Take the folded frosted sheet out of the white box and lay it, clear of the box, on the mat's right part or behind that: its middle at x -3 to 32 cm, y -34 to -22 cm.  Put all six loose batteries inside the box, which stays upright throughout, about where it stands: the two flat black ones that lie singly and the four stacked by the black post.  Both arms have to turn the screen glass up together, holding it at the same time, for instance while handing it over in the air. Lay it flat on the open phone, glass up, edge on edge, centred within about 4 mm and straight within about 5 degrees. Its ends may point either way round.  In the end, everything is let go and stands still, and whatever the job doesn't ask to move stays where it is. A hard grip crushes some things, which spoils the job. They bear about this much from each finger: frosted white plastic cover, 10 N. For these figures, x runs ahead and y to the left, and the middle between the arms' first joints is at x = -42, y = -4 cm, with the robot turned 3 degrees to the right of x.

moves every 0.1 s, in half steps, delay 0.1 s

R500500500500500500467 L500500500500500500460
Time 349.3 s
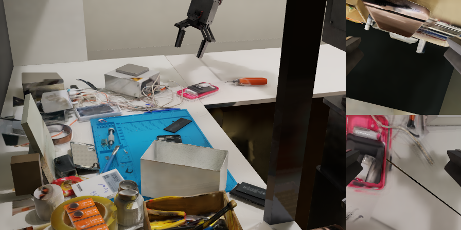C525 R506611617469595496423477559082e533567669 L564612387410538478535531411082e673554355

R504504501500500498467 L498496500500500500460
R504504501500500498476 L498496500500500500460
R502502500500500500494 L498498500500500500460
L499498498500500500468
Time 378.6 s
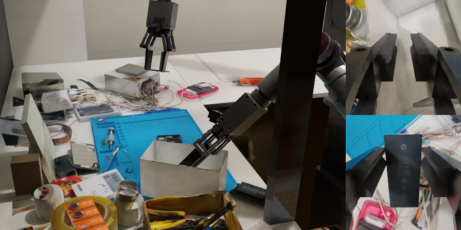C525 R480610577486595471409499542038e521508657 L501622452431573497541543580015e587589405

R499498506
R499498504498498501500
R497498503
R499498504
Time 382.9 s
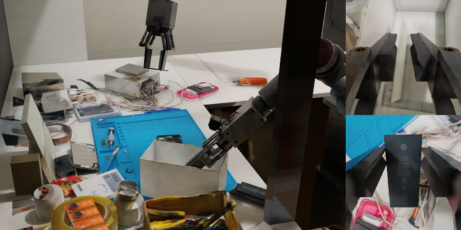C525 R480610578485594470409499541038e522508659 L502625452433574504520512597015e594594405

hold
L500500500500500500490
L500500500500500500490
L500500500500500500495
hold
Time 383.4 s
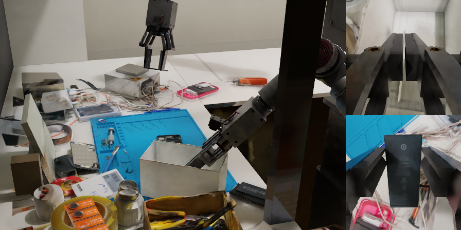C525 R480610578485594470409499541038e522508659 L502625452433574504520512597002e594594405

hold
hold
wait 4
L500500500500500500514
L500500500500500500514
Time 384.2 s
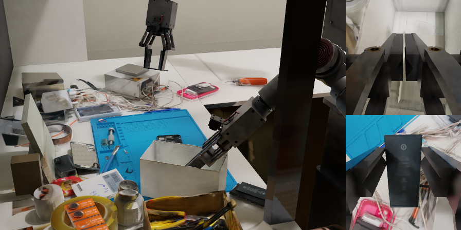C525 R480610578485594470409499541038e522508659 L502625452433574504520512597006e594594405

L500500500500500500510
hold
hold
hold
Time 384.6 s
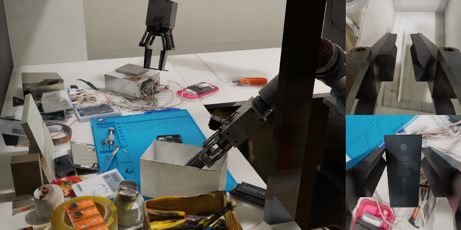C525 R480610578485594470409499541038e522508659 L502625452433574504520512597015e594594405

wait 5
L500500500500500500490
L500500500500500500490
L500500500500500500495
hold
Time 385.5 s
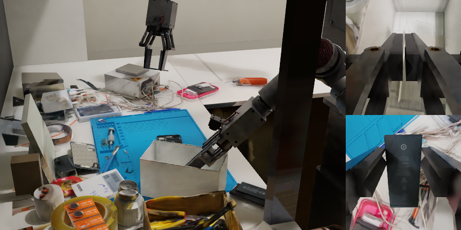C525 R480610578485594470409499541038e522508659 L502625452432574504520512597002e594594405

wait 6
L501490502
L501480504
L501476504
L500474506
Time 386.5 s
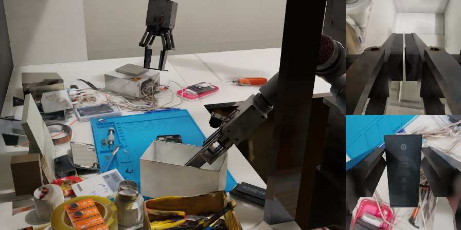C525 R480610578485594470409499541038e522508659 L502623452433574504519512597002e593593406

L501484504
L500494502
hold
hold
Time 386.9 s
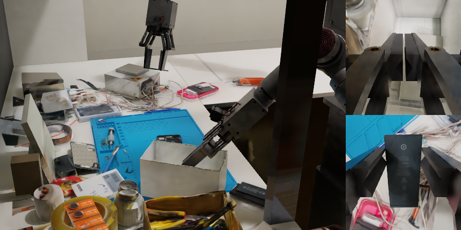C525 R480610578485594470409499541038e522508659 L502621452433574504519512597002e591592407

L501464502
L502430507
L499412512
L499412512
L499410512
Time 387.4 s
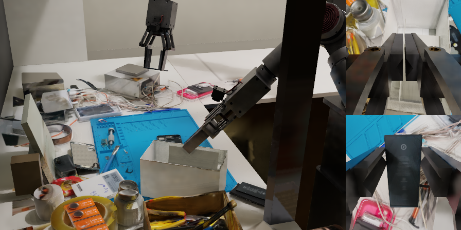C525 R480610578485594470409499541038e522508659 L503608453433574503519512597002e584587411

L499410512
L500444510e465462508
L499480506e485482494
hold
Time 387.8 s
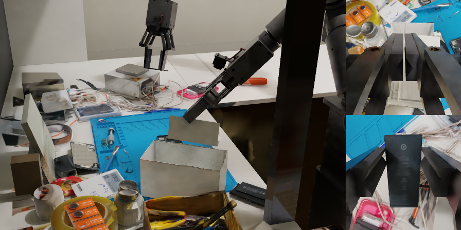C525 R480610578485594470409499541038e522508659 L503594455433574504519512597002e576579416

hold
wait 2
L496502517504502501500e501502502
L488508565512508503500e507506514
L483512617520514503500e510510527
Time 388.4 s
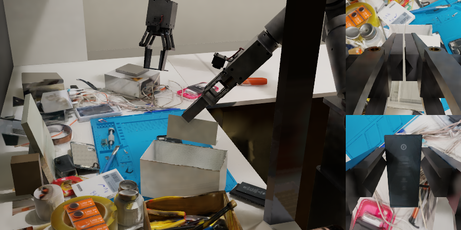C525 R480610578485594470409499541038e522508659 L502594458432573507521510597002e576579416

L487514651528518503500e513514538
L495510658530518503500e517514539
L503508635527516501500e516512535
L505504588516510500500e511506523
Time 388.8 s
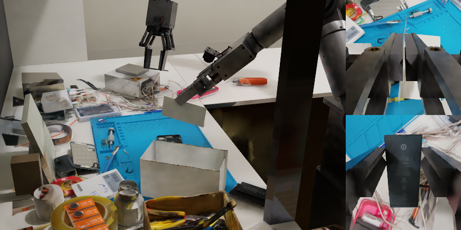C525 R480610578485594470409499541038e522508659 L499596491433567531533490594002e579582422

L503502536506504500500e503502511
L500500508
hold
hold
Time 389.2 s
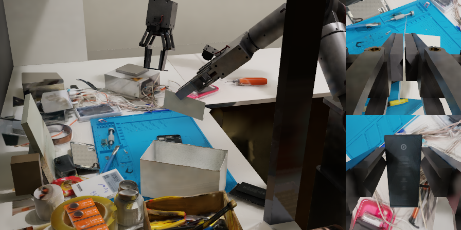C525 R480610578485594470409499541038e522508659 L500597495433567534534487593002e580582424

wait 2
L500502510e500500502
L495506538499506504500e498496508
L488514571499512506500e496492516
L486522597498518508500e494486525
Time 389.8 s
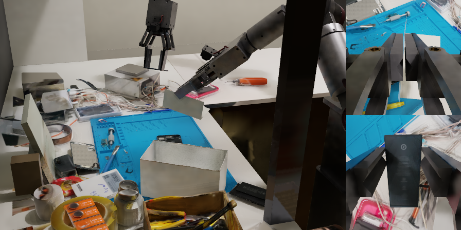C525 R480610578485594470409499541038e522508659 L498599503434565536539489591002e579581427

L486526614498520510500e493482529
L489530619497522512500e494480533
L489532617497522514500e495478536
L490534607499520514500e496478534
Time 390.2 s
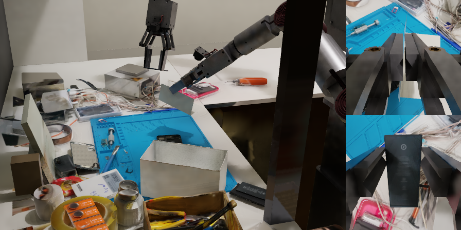C525 R480610578485594470409499541038e522508659 L495606527435561545553494585002e578577433

L491530593499518512500e496480532
L490524572497516512500e497482528
L493514554498512510500e499486522
L497508530499508506500e499492512
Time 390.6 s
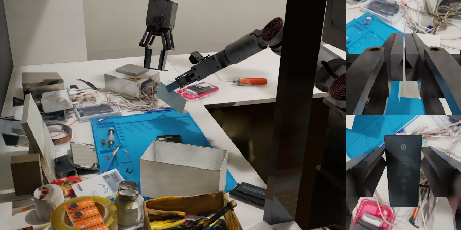C525 R480610578485594470409499541038e522508659 L493611541435557551562500579002e577574438

L501502513e499498504
hold
hold
hold
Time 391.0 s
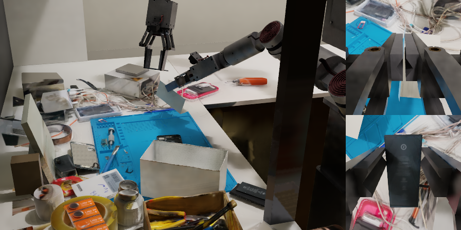C525 R480610578485594470409499541038e522508659 L493611544436556553564501577002e578574439

hold
L498522500e508508502
L498566500e522524503
L502580499e526528504
L506546500e514516501
L504512501
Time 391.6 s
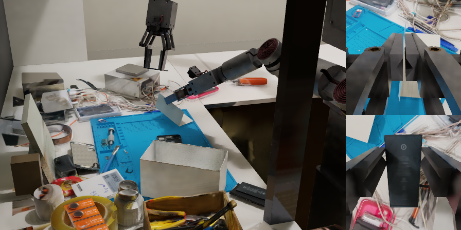C525 R480610578485594470409499541038e522508659 L493622543436556553564501577002e580577440

hold
hold
hold
L500500500500500500540
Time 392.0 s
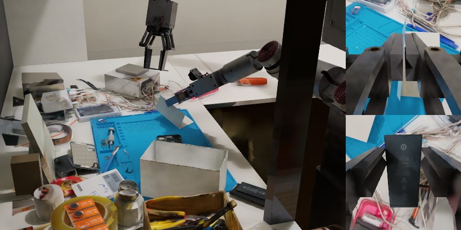C525 R480610578485594470409499541038e522508659 L493623543436556553564501577002e581577440

L500500500500500500540
L500500500500500500540
L500500500500500500523
L500500500500500500510
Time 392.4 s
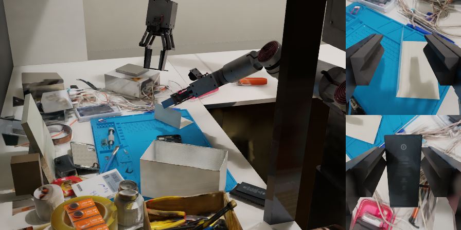C525 R480610578485594470409499541038e522508659 L493623543436556553564501577052e581577440

hold
hold
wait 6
L498476500e494492500
L498434500e480476497
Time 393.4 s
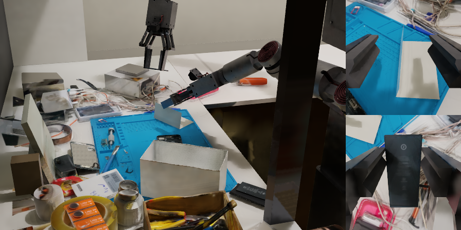C525 R480610578485594470409499541038e522508659 L493621543436556553564501577054e580576440

L500424500e476472496
L498456501e486484499
L498488500
hold
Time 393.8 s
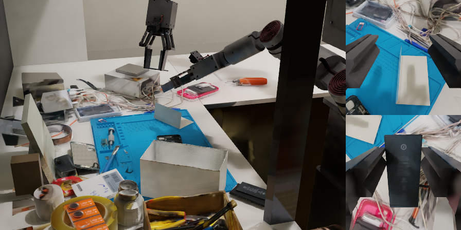C525 R480610578485594470409499541038e522508659 L493611544436555553564501577054e578573440

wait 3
L500506494500498498500e500502498
L501520478497490495500e503504497
L502538453494482492500e504508493
L503552431492474492500e505512487
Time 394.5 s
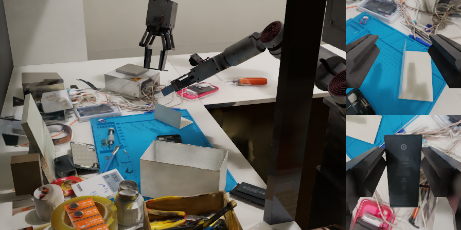C525 R480610578485594470409499541038e522508659 L494614539434558548559500581054e578574439

L504560410492468492500e506516483
L508560395491462494500e509520482
L511556383491456496500e509520482
L516548378492456500500e511520480
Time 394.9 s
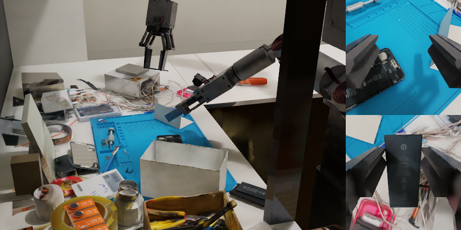C525 R480610578485594470409499541038e522508659 L495626518427564524533502594054e579578436

L519536377495456505500e512522476
L522526380498456508500e512522478
L523516390500460510500e511520480
L524508403501466513500e511518482
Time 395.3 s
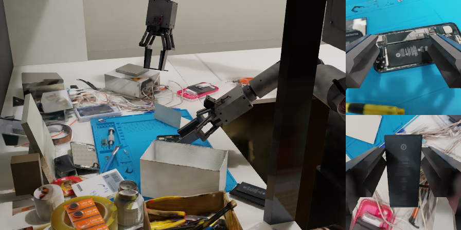C525 R480610578485594470409499541038e522508659 L499631497421561502504503600054e581581433

L522502421501472511500e508514484
L519500441502480509500e507510489
L513498466500488506500e504506493
L505500487e502504499
